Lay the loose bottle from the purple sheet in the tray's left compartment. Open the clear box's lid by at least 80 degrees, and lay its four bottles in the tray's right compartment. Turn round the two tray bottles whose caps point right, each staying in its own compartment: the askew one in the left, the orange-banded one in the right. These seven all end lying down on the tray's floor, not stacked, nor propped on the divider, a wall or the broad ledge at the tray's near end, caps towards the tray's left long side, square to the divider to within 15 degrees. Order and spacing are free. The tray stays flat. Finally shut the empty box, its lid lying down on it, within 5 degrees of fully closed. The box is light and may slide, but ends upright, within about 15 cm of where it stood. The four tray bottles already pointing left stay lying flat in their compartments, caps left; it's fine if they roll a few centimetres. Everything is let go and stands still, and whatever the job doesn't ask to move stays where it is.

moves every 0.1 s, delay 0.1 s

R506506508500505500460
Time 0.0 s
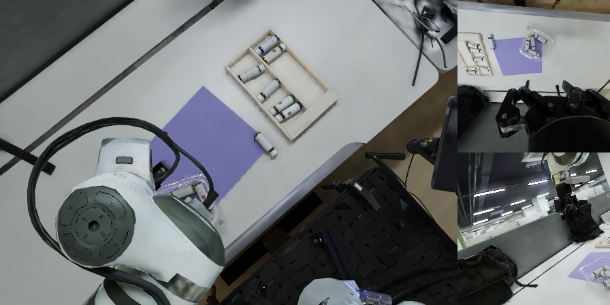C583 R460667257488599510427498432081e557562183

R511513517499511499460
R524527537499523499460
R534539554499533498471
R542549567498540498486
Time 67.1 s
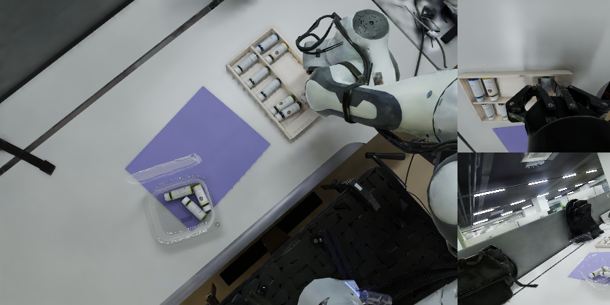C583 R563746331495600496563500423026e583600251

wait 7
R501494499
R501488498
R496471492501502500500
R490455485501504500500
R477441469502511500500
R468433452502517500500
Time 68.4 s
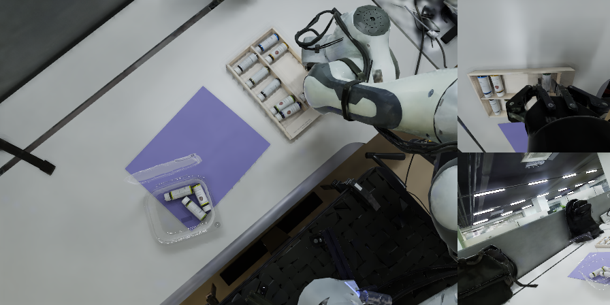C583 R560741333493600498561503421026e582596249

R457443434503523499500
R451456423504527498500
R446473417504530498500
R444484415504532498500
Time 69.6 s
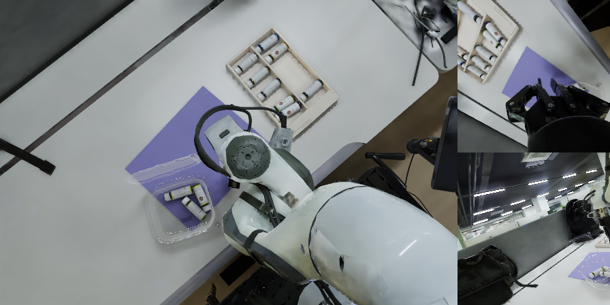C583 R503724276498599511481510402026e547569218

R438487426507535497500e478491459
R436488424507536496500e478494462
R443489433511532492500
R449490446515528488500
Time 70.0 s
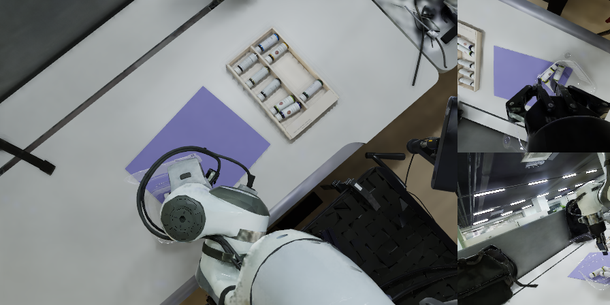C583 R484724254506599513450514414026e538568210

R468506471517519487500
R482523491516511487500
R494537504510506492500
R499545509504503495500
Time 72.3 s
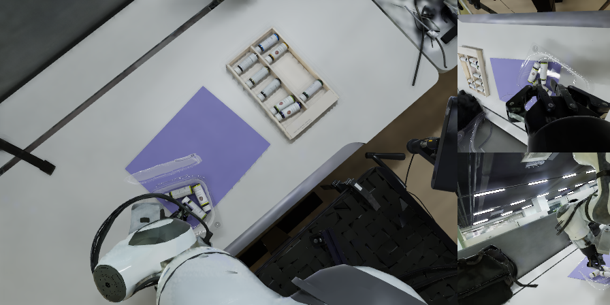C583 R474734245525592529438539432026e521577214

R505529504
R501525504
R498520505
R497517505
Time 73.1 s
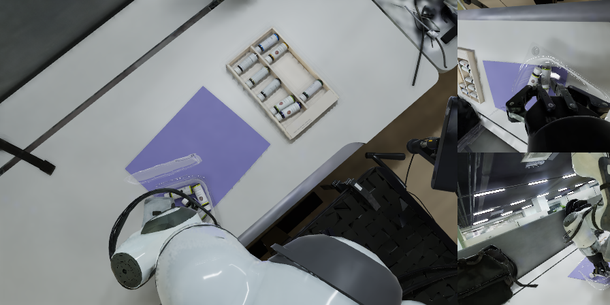C583 R477745247526592528438538431026e516583220

R496506502
R496505501
R496504501
R496504501
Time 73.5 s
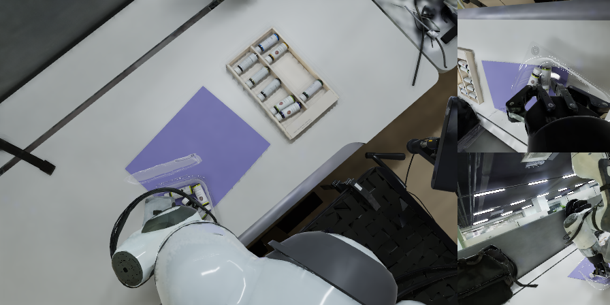C583 R477746247526592528438538431026e516583221

R497504501
R498503501
R499502500
hold
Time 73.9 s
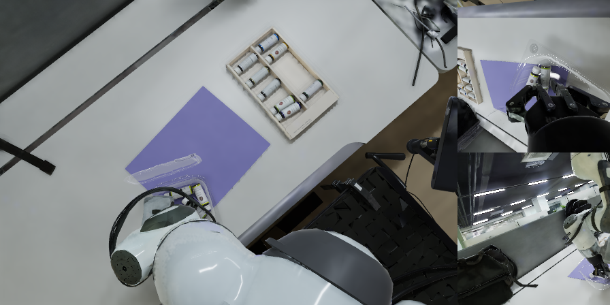C583 R477746247526593528438538431026e515584221

hold
hold
R500500500500501500474
R500500500500501500474
R500500500500501500475
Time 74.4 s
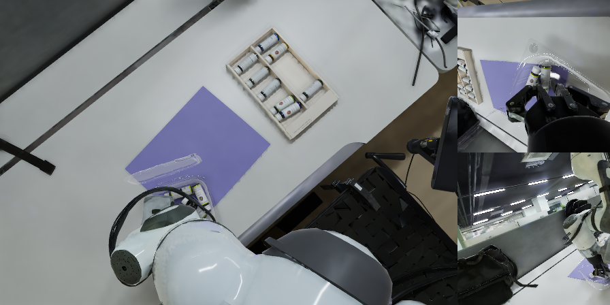C583 R477746247526593528438538432024e515584221

R500500500500500500477
R500500500500500500478
R500500500500500500478
R500500500
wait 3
R499496498
R498492497
R495480494
R493467491
R493448490
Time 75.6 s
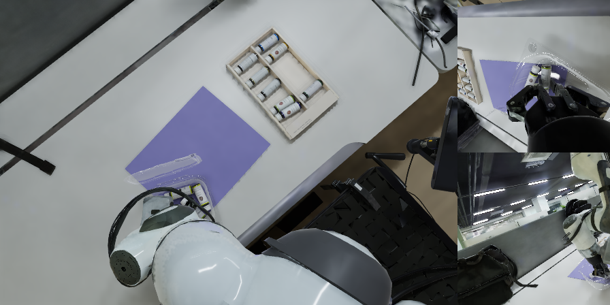C583 R475746246525593527437537432022e516583220

R496430492
R516424501499492499490
R537426508498486499490
R566446524495478498490
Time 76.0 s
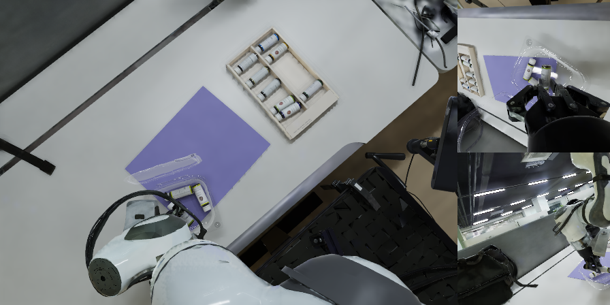C583 R470733245523594527439535429022e522577215

R582466536492472499490
R585483550490470499490
R581494562490468499490
R572498569491467499490
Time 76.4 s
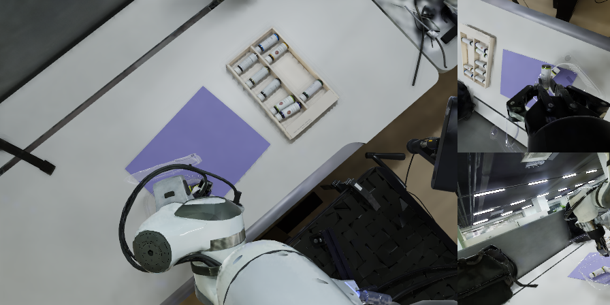C583 R489725258517596524460529413022e536569210

R565501571492467498490
R560503571492466497490
R557507571492466496490
R554510574491467496490
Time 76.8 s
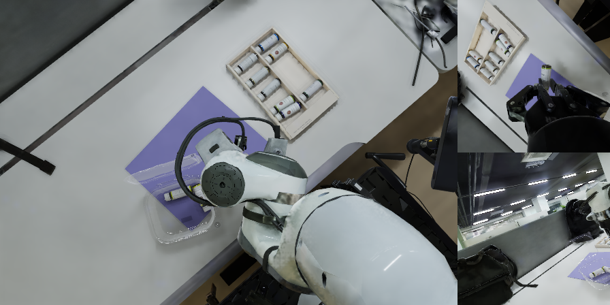C583 R511725280512597521492522403022e545569218

R553512577491467495490
R552513578491467495490
R551513578491468495490
R551512577491468493490
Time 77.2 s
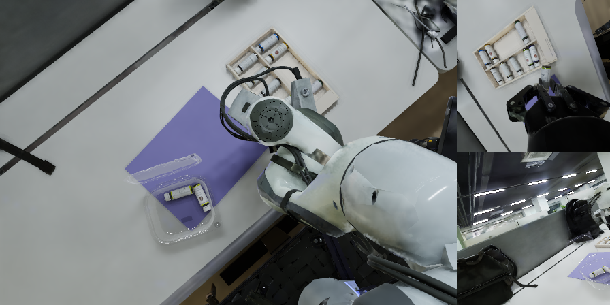C583 R530727303511598517526514405022e553575230

R551511578492469493490
R546514572493471493490
R541518567493473494490
R526521547494481496490
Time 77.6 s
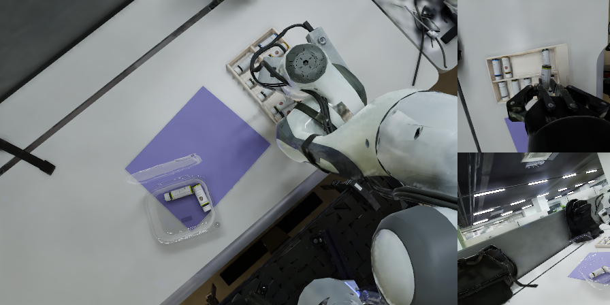C583 R547731326514598516555505417022e561583242

R514523530496487497490e506527525
R504515515497492499490e500516514
R500506506498495499490
R500496503499496499490
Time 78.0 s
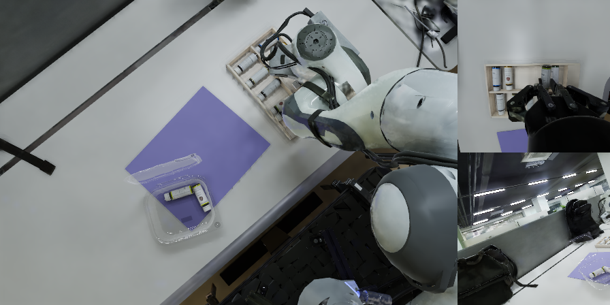C583 R552739335515598514565501424022e565592250

R500492502499497499490
R501491502
R502491501
R502492500
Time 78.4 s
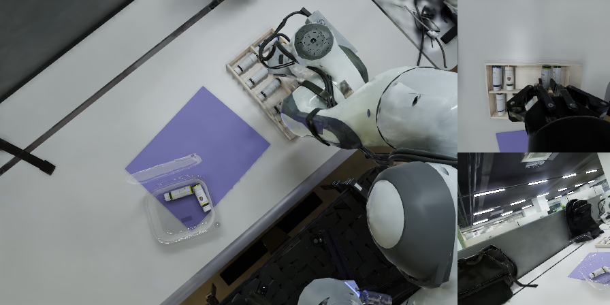C583 R552739336515598514566501425022e564593251

R502493498
R501494496
R501495496
R501496496
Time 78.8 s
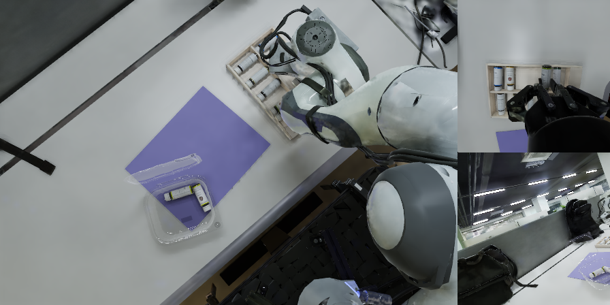C583 R552738337515598514567500426022e564592250

R501498496
R501499496
R500501496
R500501497
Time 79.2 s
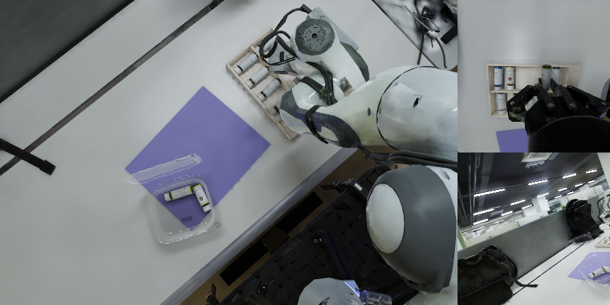C583 R552737337515598513567500426022e564592250

hold
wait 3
R500502501501500499490
R500505501502500498490
R500512500504500496490
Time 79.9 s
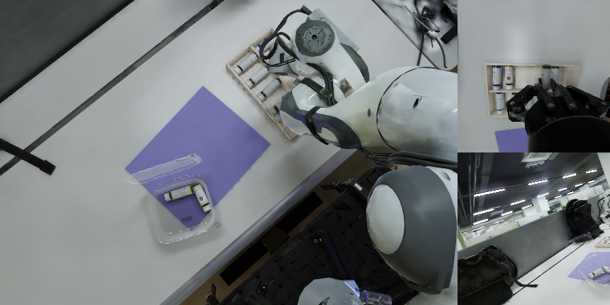C583 R553737336516598513567499426022e563591250

R499517501507501494490
R497519500507501495490
R495520500506500496490
R493518500504500498490
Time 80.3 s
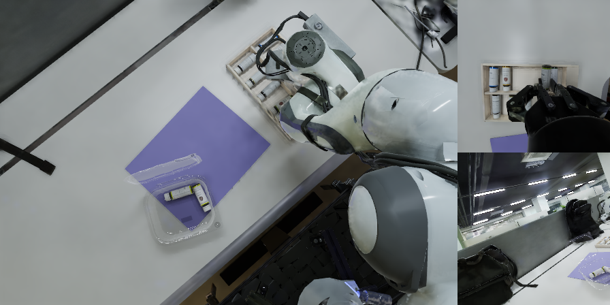C583 R553739335521596517566498425022e559592250

R493516501502500500490
R494516502499500504490
R495517502497500507490
R496519504493500511490
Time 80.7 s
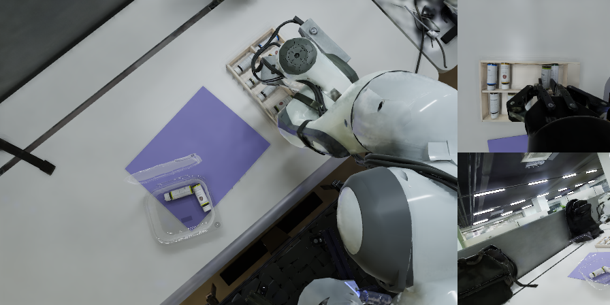C583 R552741333522596517566498425022e557592250

R498520505490500514490
R499520507490499513490
R498520509492500511490
R496518511495500508514
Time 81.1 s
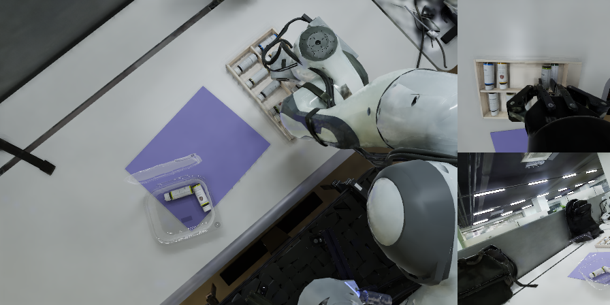C583 R553742332512599509567499425022e565593251

R494515511497500505500
R493513510498500503500
R493511509
R494511507499500502490
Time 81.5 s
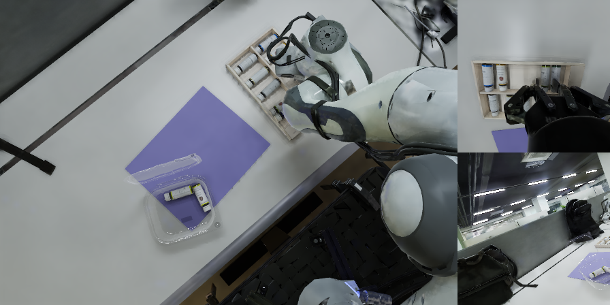C583 R553744333508599506567499426036e569596252

R495511507499500502490
R496511507499500502491
R498509506
R499507504
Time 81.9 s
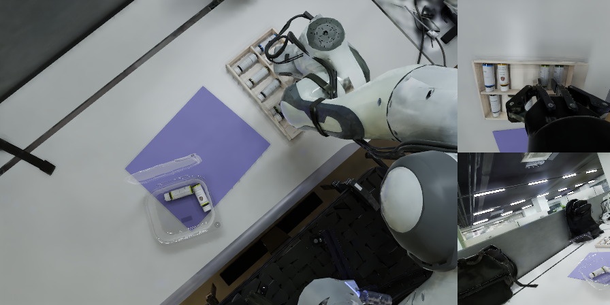C583 R552745334507600505567499426026e570597253

R500503502
hold
R500495499
R500495498
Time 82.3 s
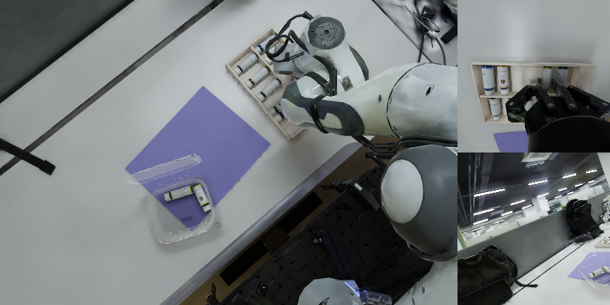C583 R552748336505600505567500425027e571600255

R501495498
R502495497
R502495497
R502495497
R502496497
R502497497
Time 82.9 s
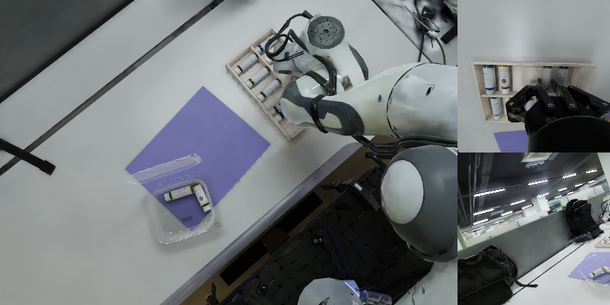C583 R551747336506600505567500426027e571600255

R501498496
R501499496
R501500497
hold
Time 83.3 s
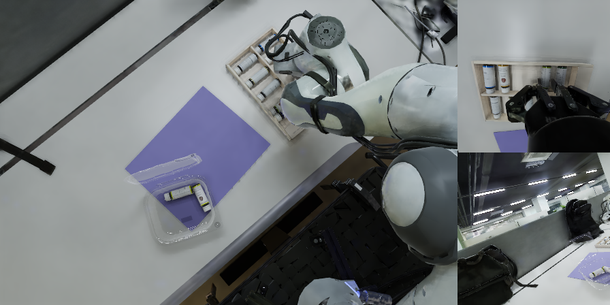C583 R552746335506600505567500426027e571599254

hold
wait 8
R499495501
R499490500
R494473494501504501500
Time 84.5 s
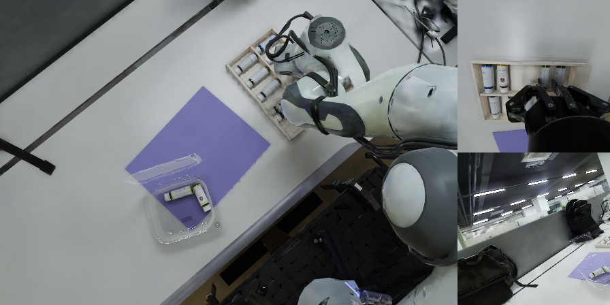C583 R552746335506600505567499426027e570598254

R489458487501507501500
R476445470502517503500
R465437455503525505500
R456446437503534506500
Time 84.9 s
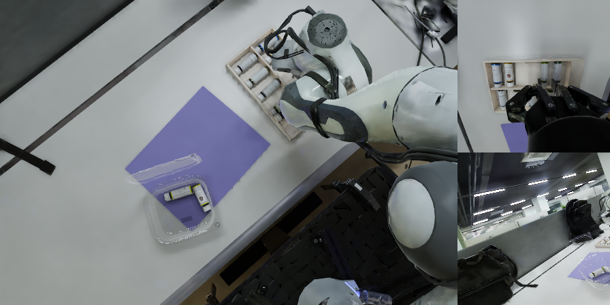C583 R549736333506600507561502421027e568591248

R451457425503540506500
R449473417504546506500
R447483415504549505500
R448489417505549505500
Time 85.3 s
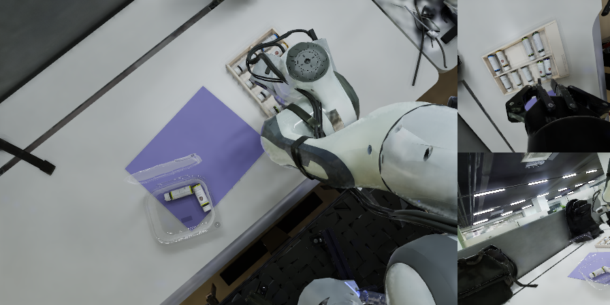C583 R534725313504599509525508404027e560577234

R465491443504536504500
R468490448505535503500
R480490469504526502500
R472491459505532502500
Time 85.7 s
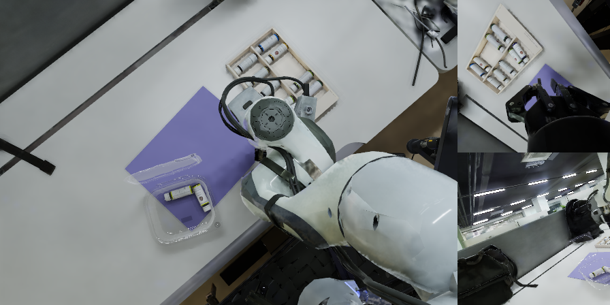C583 R521724292505599511486511402027e551571223

R462490447506539502500
R452490434508546501500
R446488424509550500500
R440487426511549496500e479490458
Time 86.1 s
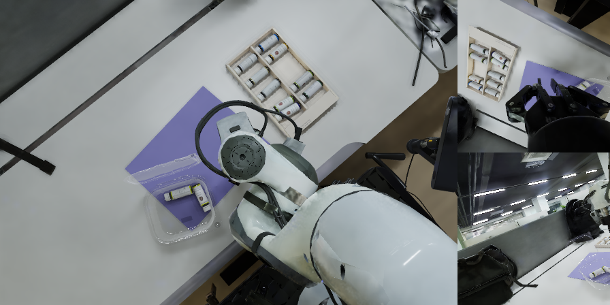C583 R511724277508599512453514413027e546568216

R436487429512548492500e475495465
R426489442515542486500e463505484
R417492454517535481500e449517503
R425509472514525482500e443528523
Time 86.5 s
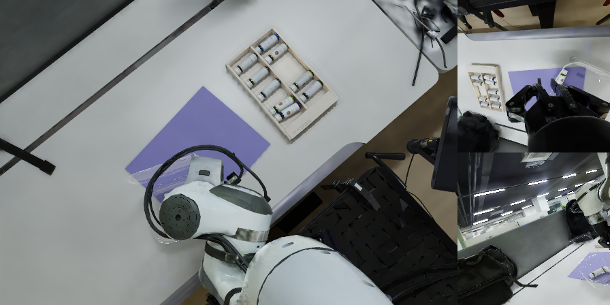C583 R495722257522596515424527441027e539567208

R435530486510516486500
R460547498503510492500
R480554507499507495500
R490542509498505497500
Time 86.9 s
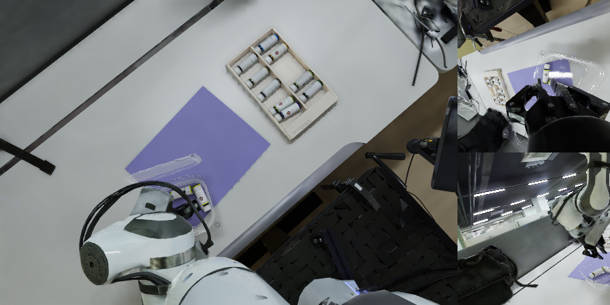C583 R479727249538590521420544458027e526573211

R491525508499503499500
R488511505
R487504503
R488502503
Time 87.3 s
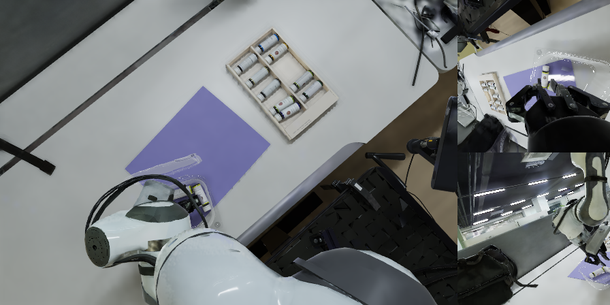C583 R480732250540590519421545459027e522578217

R489503502
R490503501
R493504499
R496505498
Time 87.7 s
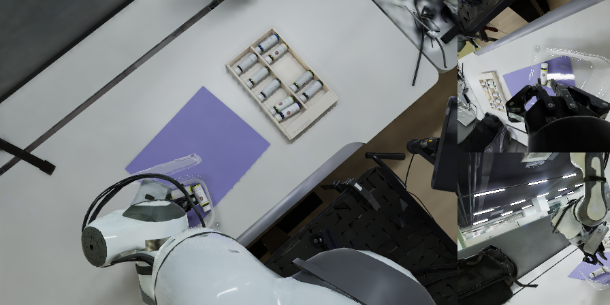C583 R478732251539590520420544460027e521578217

R498505499
R499504499
hold
hold
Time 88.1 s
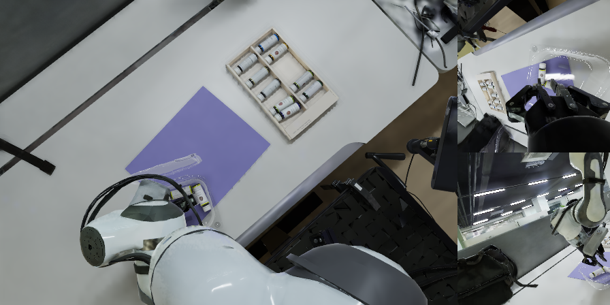C583 R477733251539590520420544460027e520579218

hold
R501498500
R501498500
R501498501
R502498501
R502498501
R502498501
R503502501
R505506502
R509515503
R512524504499501500500
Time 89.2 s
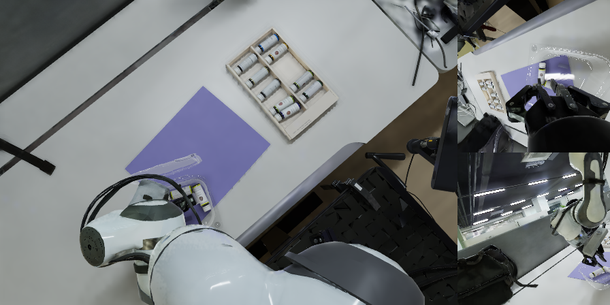C583 R477733251539590520420544460027e520580219

R513529503
R512530502
R510526502
R507522502
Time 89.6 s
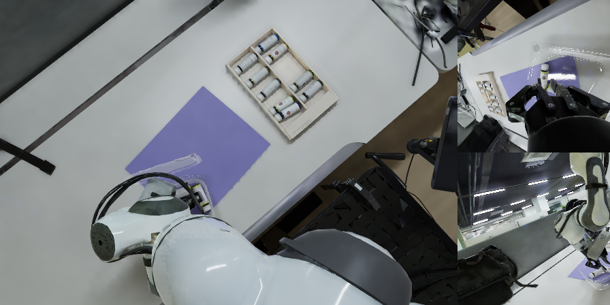C583 R480739253540589520420545460027e518582222

R505518502
R504517503
R502514503
R502513502
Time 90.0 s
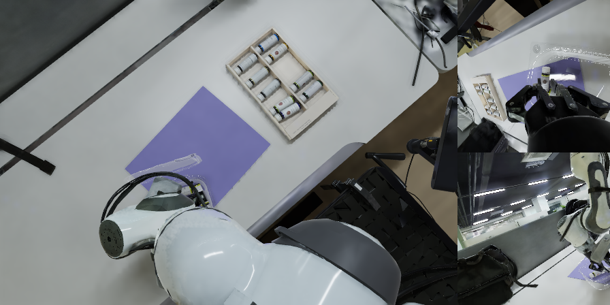C583 R483743253540589520420545460027e517584224

R500510502
R499508501
R499507501
R499507501
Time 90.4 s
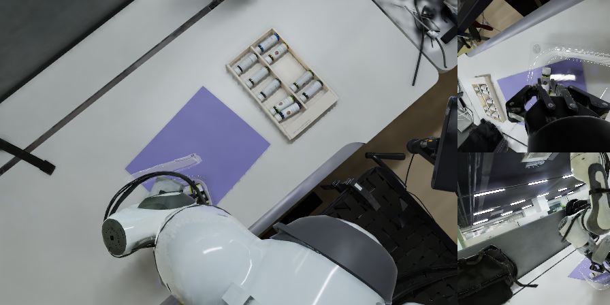C583 R483745253540589519420545460027e516585224

R499507501
R499506501
R499504501
R499502500
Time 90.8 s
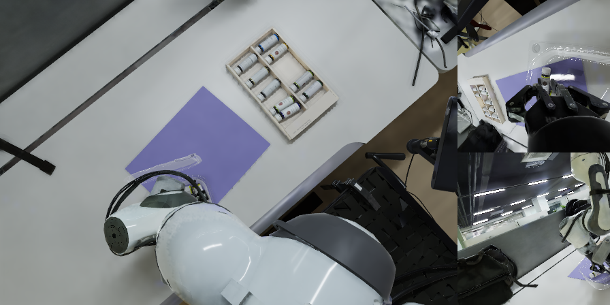C583 R483746254539590519419544460027e516586225

hold
hold
hold
hold
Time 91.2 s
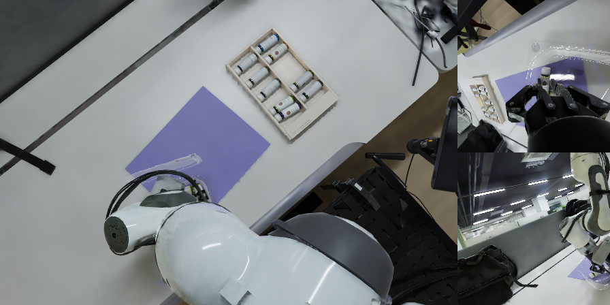C583 R483746254539590519419544460027e516586225

hold
R500500500500501500473
R500500500500501500473
R500500500500501500474
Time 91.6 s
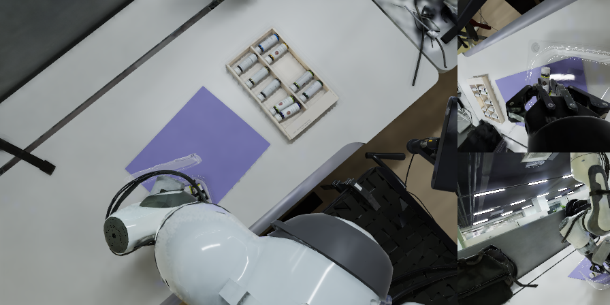C583 R483746254539590519419544460024e516586225

R500500500500500500477
R500500500500500500477
R500500500500500500477
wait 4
R498496499
R496492498
R492480496
R489468494
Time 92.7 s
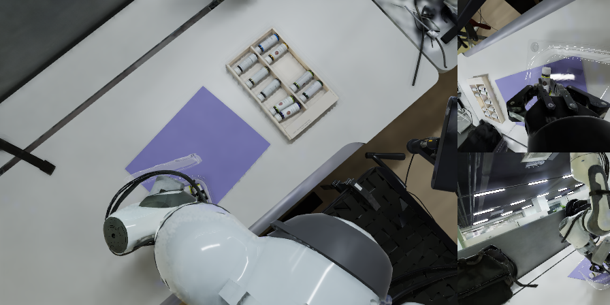C583 R482746254539590519419543460022e516586225

R489448492
R491430492
R510424501500505501490
R530426509500510504490
